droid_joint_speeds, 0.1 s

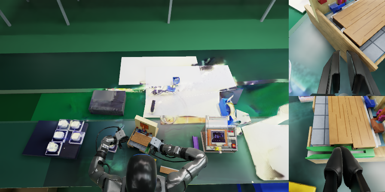R joints -69 -66 94 -15 65 3 1, 267 -35 79, 36 73 -59, 90 -44 1, 0. L joints -36 47 -26 20 -24 12 -53, 322 112 72, 34 -75 -57, -91 -42 0, 9. Camera -97 -6 1178, 57 0 -82, -1 -100 -1

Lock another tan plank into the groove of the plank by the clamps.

[-0.05, -0.32, -0.01, -0.26, 0.02, 0.00, 0.09, 1.00, 0.00, 0.00, 0.00, 0.00, 0.00, 0.00, 0.00, 0.89]
